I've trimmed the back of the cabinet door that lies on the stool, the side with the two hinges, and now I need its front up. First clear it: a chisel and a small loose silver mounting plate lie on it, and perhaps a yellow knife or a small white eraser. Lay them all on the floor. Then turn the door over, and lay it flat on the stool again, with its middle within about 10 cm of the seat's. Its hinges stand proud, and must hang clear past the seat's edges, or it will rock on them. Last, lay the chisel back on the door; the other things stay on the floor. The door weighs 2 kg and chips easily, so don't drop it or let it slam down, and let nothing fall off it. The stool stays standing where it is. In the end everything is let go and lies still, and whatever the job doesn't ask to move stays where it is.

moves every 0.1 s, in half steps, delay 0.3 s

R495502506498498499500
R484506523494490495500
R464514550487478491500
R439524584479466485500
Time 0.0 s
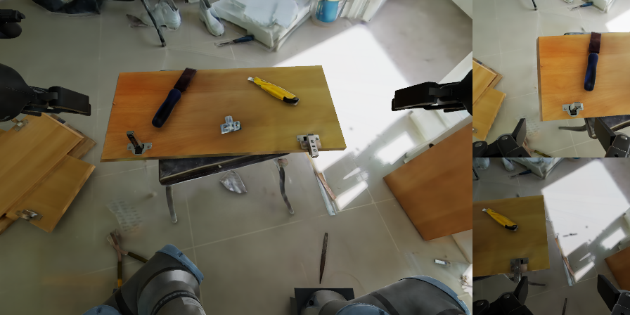C563 R579584319500586551600501498087 L423591319503589546600497499087

R414540616472452480500
R391560644465440477500
R370584663462428475500
R355610677456422476500
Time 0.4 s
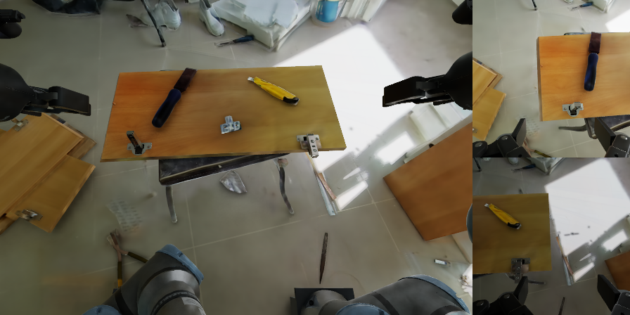C563 R574586325500589545600496508087 L423591319503589546600497499087

R385592636467438481500
R377612636466436483500
R374628634464434484500
R366650635461430486500
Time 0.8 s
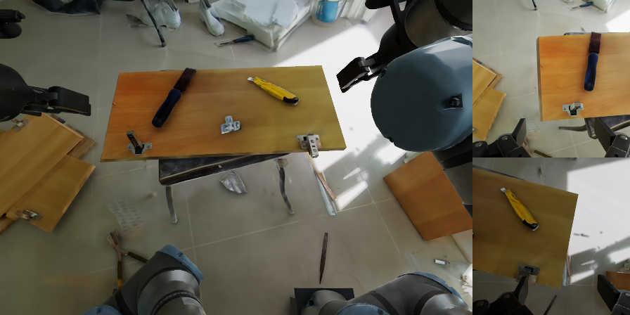C563 R559596345498596530592490537087 L423591319503589546600497499087

R364664631459430488500
R373662615463434490500
R392646592469444492500
R419614565476458495500
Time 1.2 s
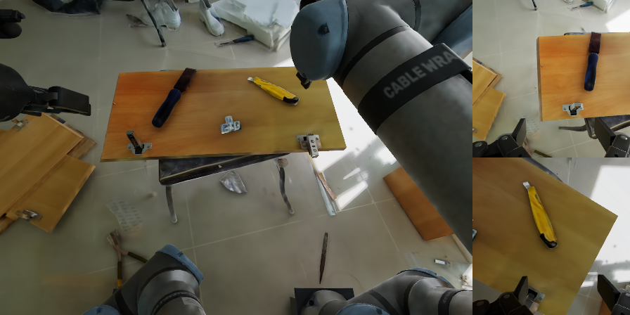C563 R544612361499599514578492562087 L423591319503589546600497499087

R446576540485474497500
R468546524491484499500
R483524513496492499500
R491512506
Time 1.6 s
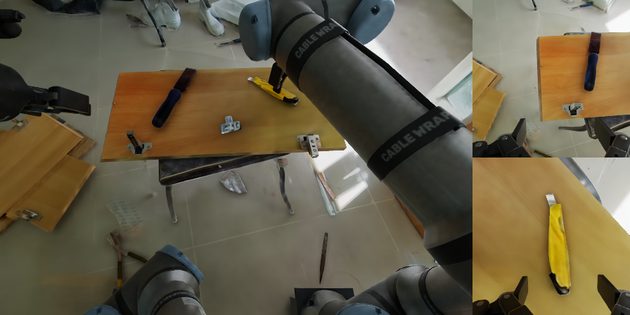C563 R532628371500600502562499578087 L423591319503589546600497499087

R495506504
R496502502
hold
hold
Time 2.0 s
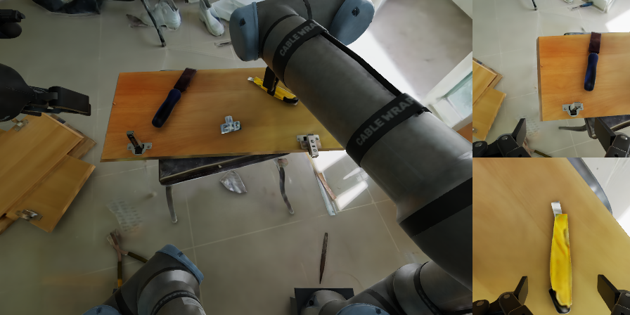C563 R531631372500600500560500580087 L423591319503589546600497499087

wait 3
R500512500
R494534501
R493546500500498500500
R494544501
R496532499
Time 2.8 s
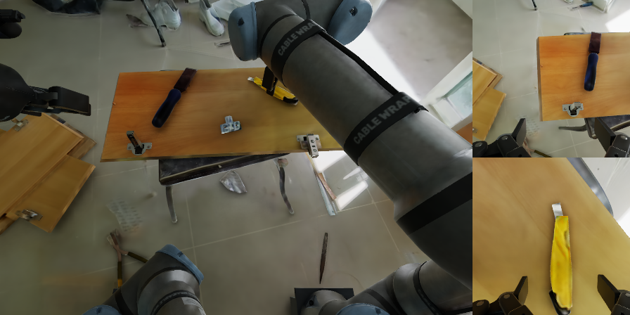C563 R530631373500600500559500580087 L423591319503589546600497499087

R498520499
R498512499
R501506498
R501504498
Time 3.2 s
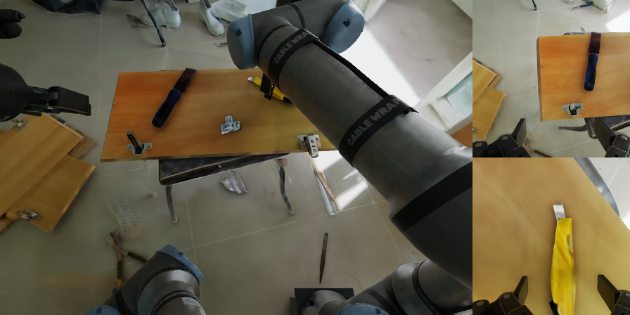C563 R529636373500600500559500581087 L423591319503589546600497499087

hold
hold
hold
R500500500500500500460
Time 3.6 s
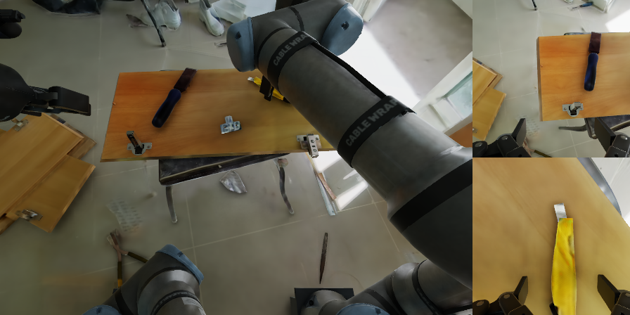C563 R529637373500600500559500581087 L423591319503589546600497499087

R500498500500500500460
R500498500500500500460
hold
R500498500500500500460
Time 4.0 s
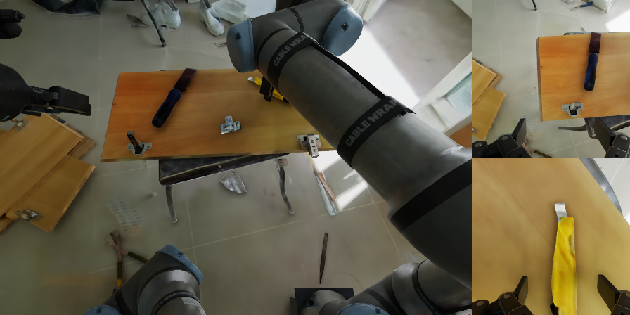C563 R529637373500600500559500581087 L423591319503589546600497499087

R500498500500500500460
R499498502502500501460
R499498502502500501460
R499498502502500501460
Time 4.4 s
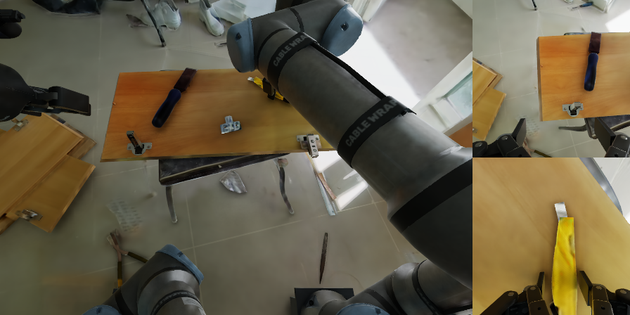C563 R529637373500600500559500581047 L423591319503589546600497499087

R500498500502500501467
R500500500500500500467
R501500498500500500467
hold
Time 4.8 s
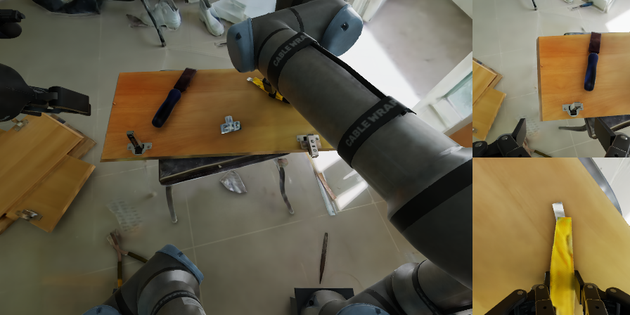C563 R529637373500600500559500581033 L423591319503589546600497499087

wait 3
R500488500
R500476500
R500466500
R500456503
R500452503
R500462503
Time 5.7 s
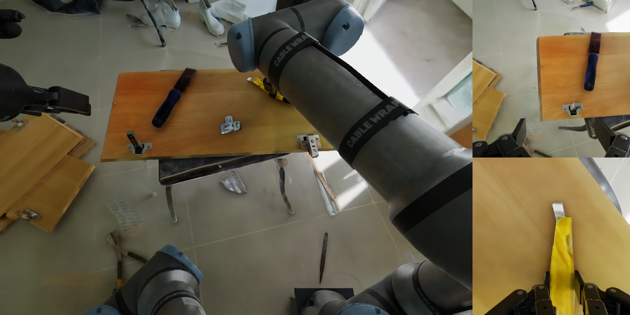C563 R529635372500600500559500581033 L423591319503589546600497499087

R499472502
R499484502
R499490502
R499494502
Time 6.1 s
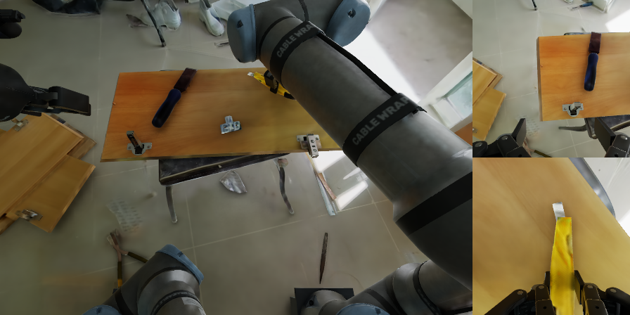C563 R529631373500600500559500581033 L423591319503589546600497499087

R499496502
hold
hold
hold
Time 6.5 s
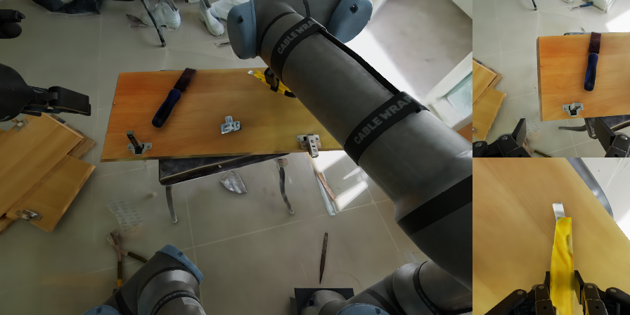C563 R529630373500600500559500581033 L423591319503589546600497499087

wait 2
R521498491500506500490
R579492466500522500490
R655488425500546500490
R734490373500570500490
R703492385500562500490
R734500343500576500490
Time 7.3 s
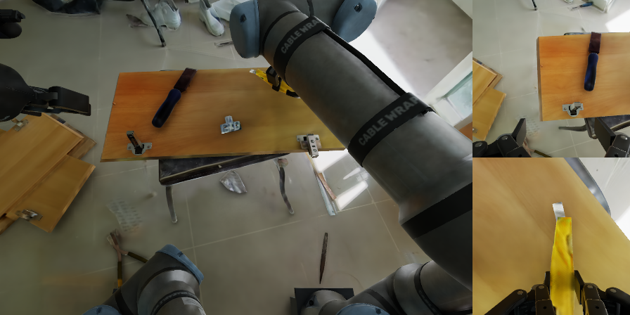C563 R534628371500600500563500578033 L423591319503589546600497499087

R672504378500558500490
R692514340500570500490
R696524313500576500490
R656522346498562499490
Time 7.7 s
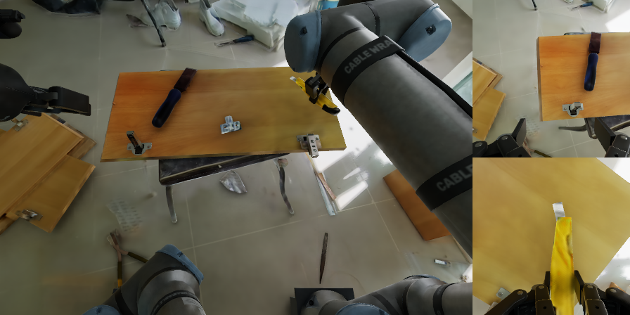C563 R561627355500600501582500557033 L423591319503589546600497499087

R642528341498562499490
R605526371498548499490
R572520407499534502490
R545516441499522502490
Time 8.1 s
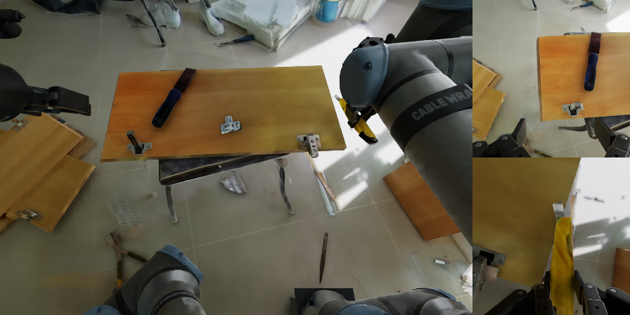C563 R582629336500600501595500532033 L423591319503589546600497499087

R523510468500512500490
R512506484500506500490
R506504492
R504504495
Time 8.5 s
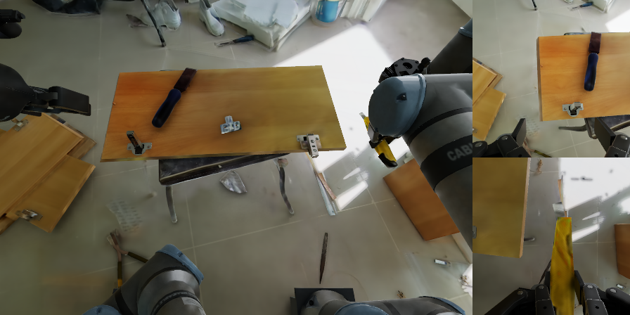C563 R591631325500600500598500519033 L423591319503589546600497499087

R502504497
hold
hold
hold
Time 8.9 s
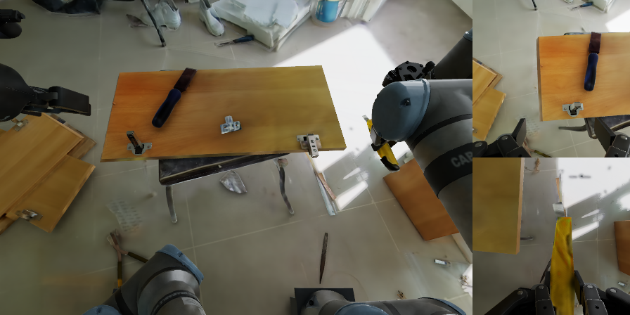C563 R591631324500600500598500517033 L423591319503589546600497499087

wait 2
R501504506
R506518512500506500490
R518540523500514500490
R533570533500524500490
R550602543499532502490
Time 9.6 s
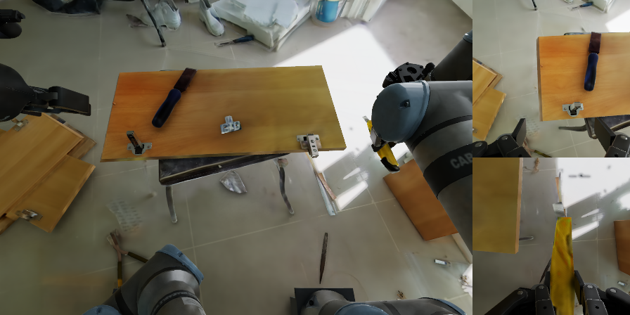C563 R592632324500600500599500517033 L423591319503589546600497499087

R567634548499542502490
R582664547499550502490
R597692540500558500490
R609716527500566500490
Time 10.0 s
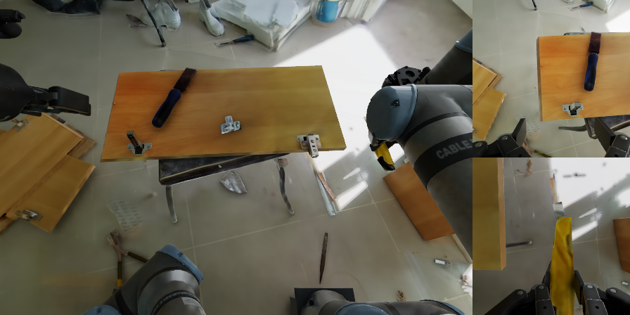C563 R596641329500600500600500507033 L423591319503589546600497499087

R620734508500570500490
R594684499500556500490
R598694480500558500490
R600702457500562500490
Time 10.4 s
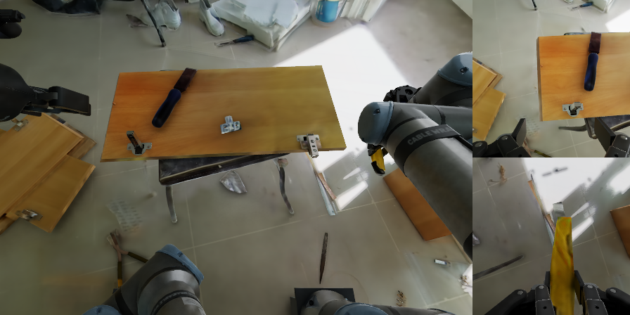C563 R608664334500600500598500482033 L423591319503589546600497499087

R608724432500570500490
R586678439499558502490
R584684418499562502490
R579686397499564502490
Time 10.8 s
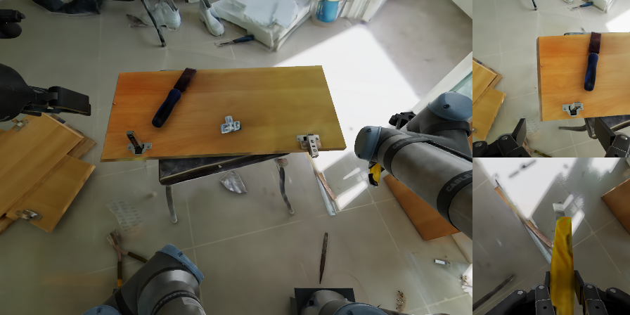C563 R620688331500600501591500458033 L423591319503589546600497499087

R578696371499570502490
R573698351500574500490
R552650377500558500490
R542640370500556500490
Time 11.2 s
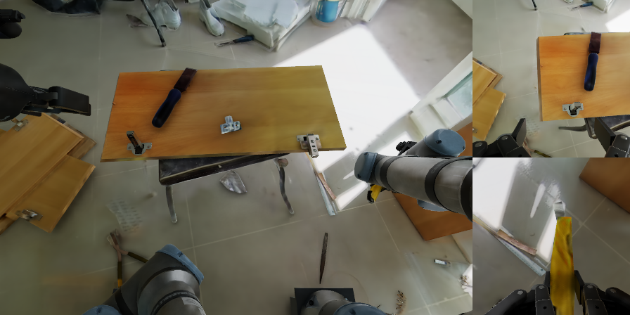C563 R631711321500600500576500435033 L423591319503589546600497499087

R531628365500556500490
R524624357500556500490
R516616354500556500490
R509600361499552502490
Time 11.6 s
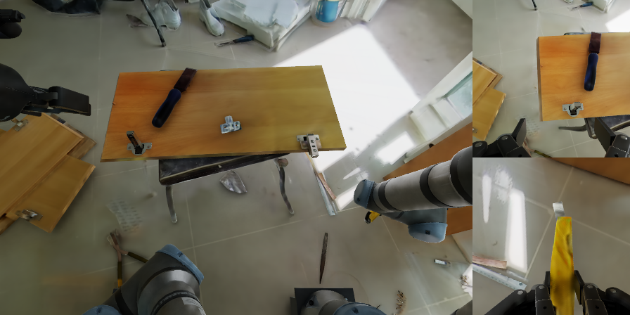C563 R637730305500600501557500418033 L423591319503589546600497499087

R503582376499546502490
R499564398499538502490
R497544426500528500490
R495528452500518500490
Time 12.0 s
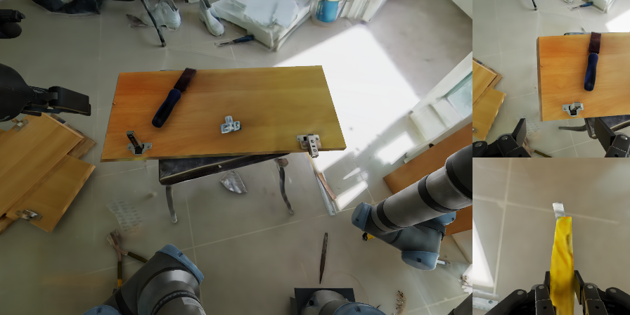C563 R640744289500600500537500407033 L423591319503589546600497499087

R495516472500510500490
R496508485
R499506492
R499504494
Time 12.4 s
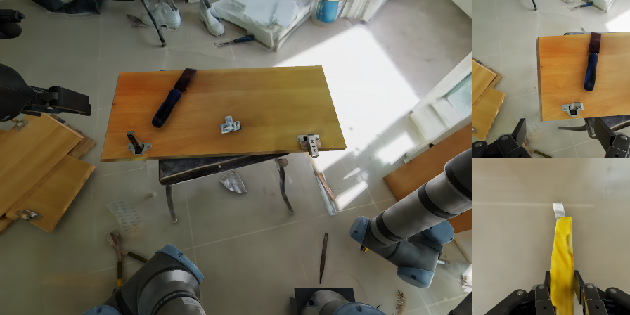C563 R639749280500600500526500404033 L423591319503589546600497499087

R500502497
hold
hold
hold
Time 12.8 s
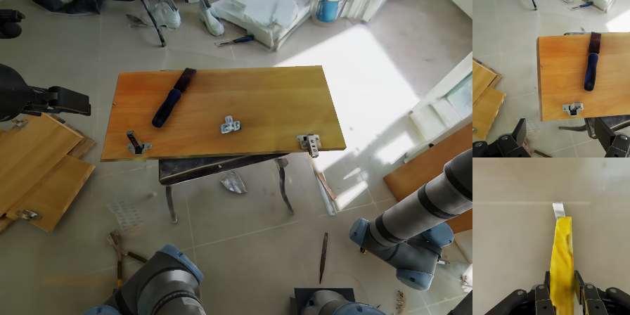C563 R639749279500600500526500403033 L423591319503589546600497499087

R500514500
R500540500
R500554500
R500546503
R500534503
R500518503
R502510504
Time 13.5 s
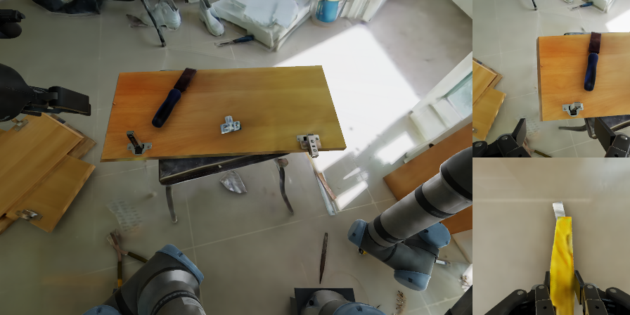C563 R639754279500600500525500403033 L423591319503589546600497499087

R502504504
R502502504
hold
hold
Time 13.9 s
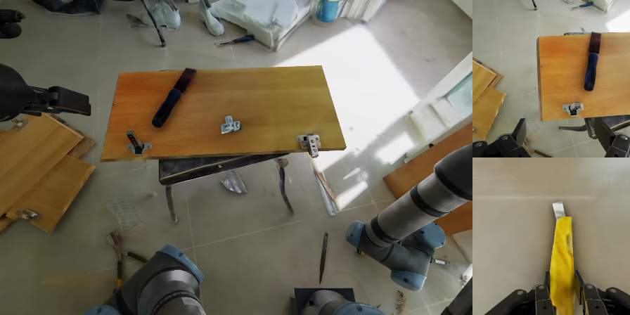C563 R639756279500600500525500403033 L423591319503589546600497499087

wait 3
R500498500500500500540
R500498500500500500540
R500498500500500500540
R500496500500500500540
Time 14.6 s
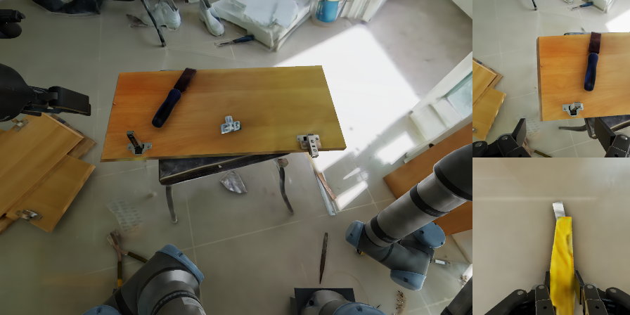C563 R639756279500600500525500403033 L423591319503589546600497499087

R500484500500500500540
R500474500500500500536
R498464499500500500521
R498458499500500500515
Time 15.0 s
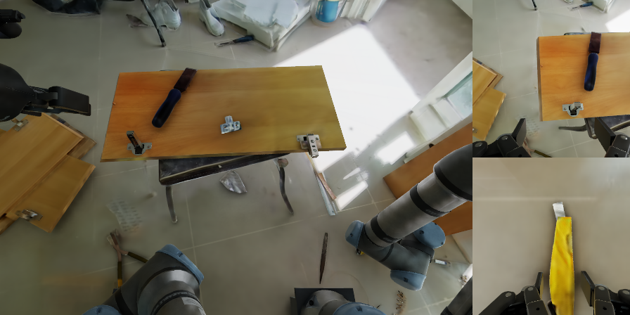C563 R639756279500600500525500403059 L423591319503589546600497499087

R498466499500500500512
R498476499
R501486498
R501494498
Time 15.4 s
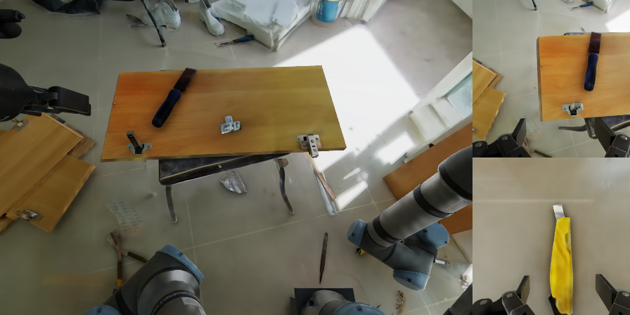C563 R639752279500600500526500403087 L423591319503589546600497499087

hold
hold
hold
hold
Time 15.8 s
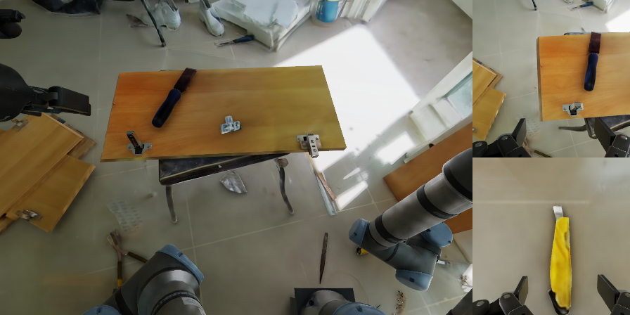C563 R639750279500600500526500403087 L423591319503589546600497499087

R499500504
R500494517
R499482536
R498466560500502500500
R495446585
R490428609500504500500
R482406630500506500500
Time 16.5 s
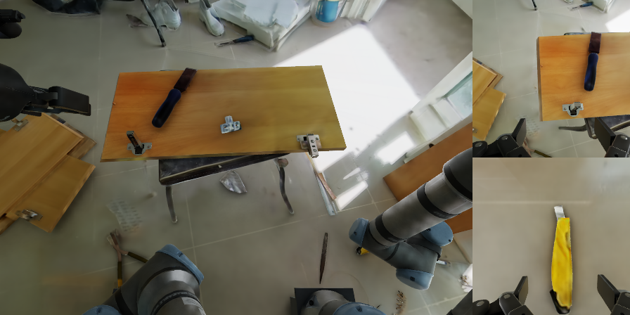C563 R639748281500600500525500403087 L423591319503589546600497499087

R471384647500506500500
R457362659500506500500
R441340664500508500500
R422318663500508500500
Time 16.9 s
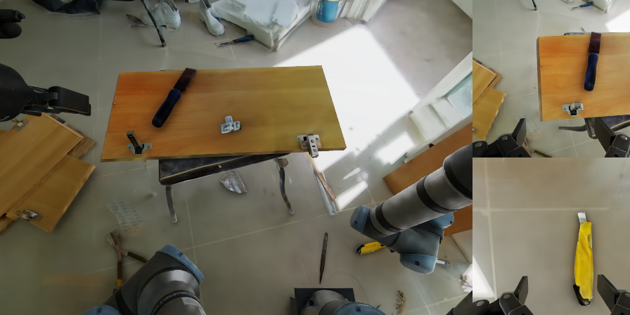C563 R638741292500600500524500403087 L423591319503589546600497499087

R433354624
R420338618
R406322607500506500500
R386294603500506500500
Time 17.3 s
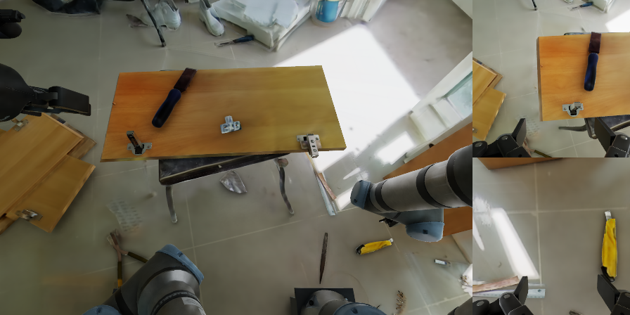C563 R631721314500600500521500402087 L423591319503589546600497499087

R405332577
R393316563501506498500
R383302546501506498500
R367280530501508498500
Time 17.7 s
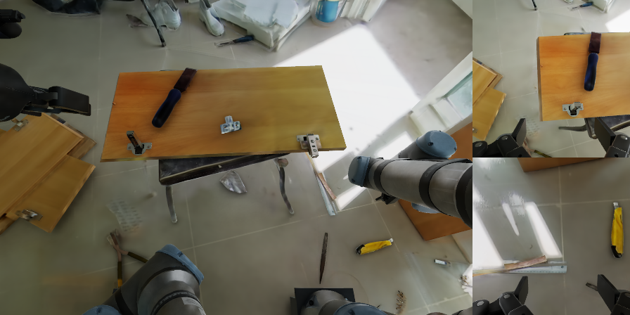C563 R620700326500600499518499402087 L423591319503589546600497499087

R394322517500506500500
R390316499500506500500
R389314479500506500500
R385304461502506501500
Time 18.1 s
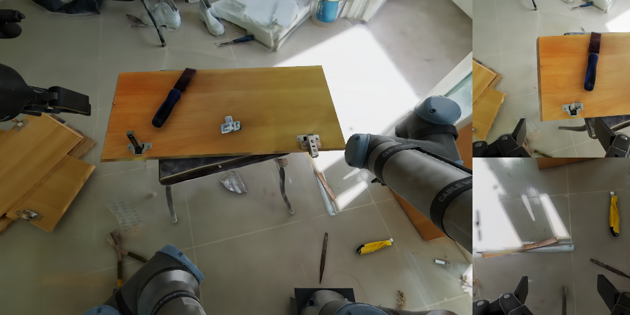C563 R606677332500600500516500401087 L423591319503589546600497499087

R386302443502506501500
R395310430502506501500
R408328419500506500500
R424348418
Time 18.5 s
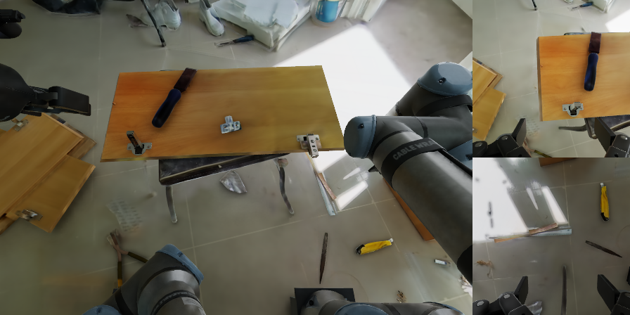C563 R593655329500600500513500401087 L423591319503589546600497499087

R439374421
R455400433500504500500
R469430451
R481454469
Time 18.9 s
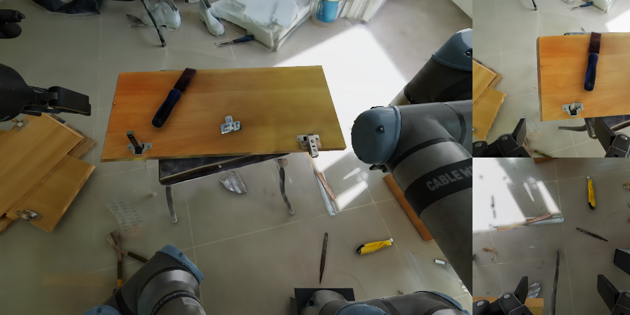C563 R582634320500600500511500401087 L423591319503589546600497499087

R488474482
R494486491
R495492496
R497496498
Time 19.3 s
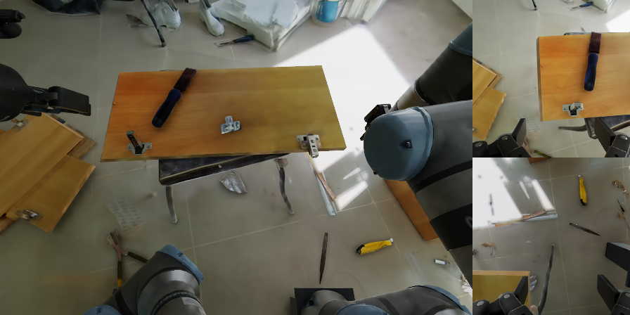C563 R579627314500600499510499400087 L423591319503589546600497499087

R497496500
hold
hold
hold
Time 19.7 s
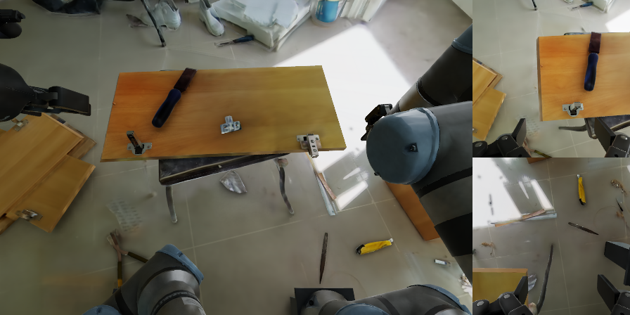C563 R579626313500600500510500400087 L423591319503589546600497499087

R484498516
R439496554500496500500
R367496606500492500500
R277500652500486500500
R302502631500488500500
R233512641500486500500
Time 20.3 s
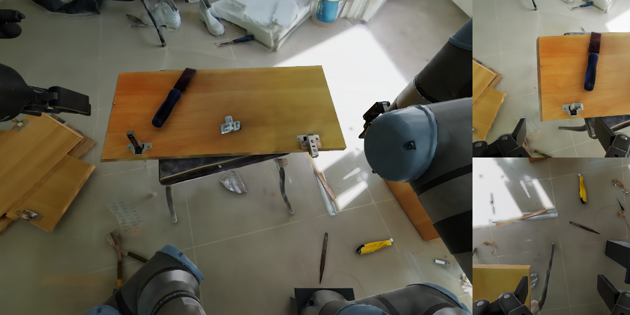C563 R574625317500600500510500401087 L423591319503589546600497499087

R294514598500490500500
R232526598500486500500
R293524568500490500500
R245534563500488500500
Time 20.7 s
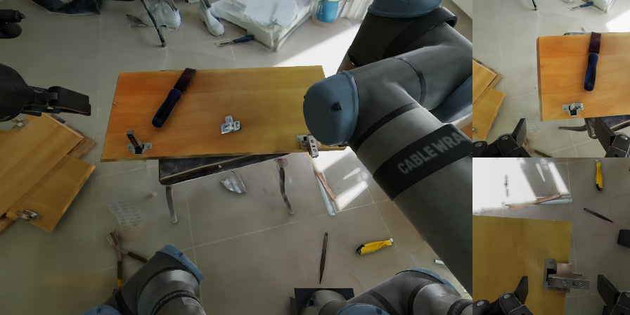C563 R547625334500600500516500401087 L423591319503589546600497499087

R306528540500492500500
R286536530500490500500
R317534518500492500500
R363526512
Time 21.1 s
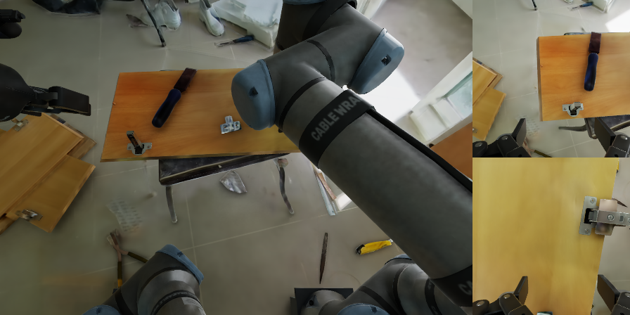C563 R523627342500600500520500402087 L423591319503589546600497499087

R409520506
R450512504
R476508502
R490506500
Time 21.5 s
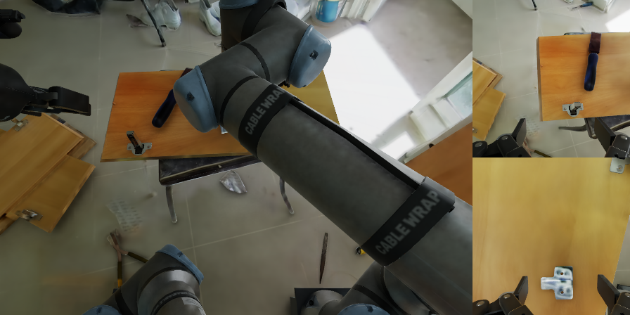C563 R499631345500600500524500403087 L423591319503589546600497499087

R496504502
R499504502
hold
hold
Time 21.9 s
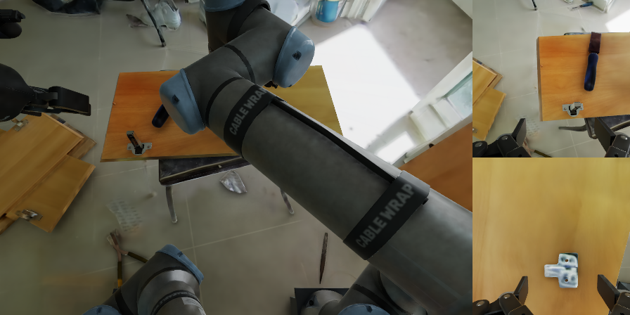C563 R496632345500600500524500403087 L423591319503589546600497499087

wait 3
R501512498
R501536498
R501548498
R501544498
R501532498
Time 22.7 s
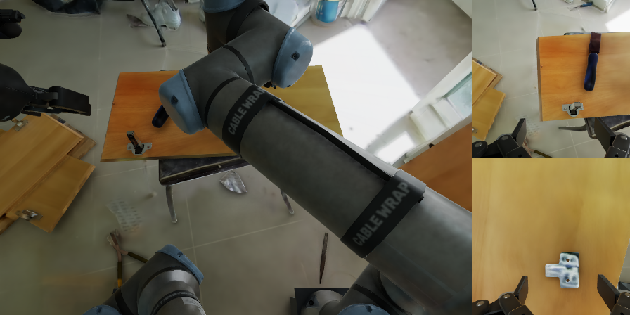C563 R496632346500600500524500403087 L423591319503589546600497499087

R501520498
R501512498
R501506498
hold
